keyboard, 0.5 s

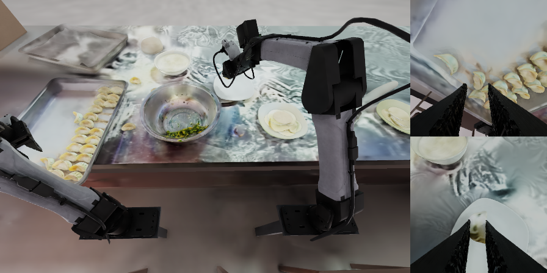R 96 461 625, -36 77 52, 82 0 57, 24. L -533 470 243, -1 100 1, 72 0 69, 38. Camera 541, 1 84 54, 100 -1 0

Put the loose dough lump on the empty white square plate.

R> a1 f1 w2 x2 L> x1
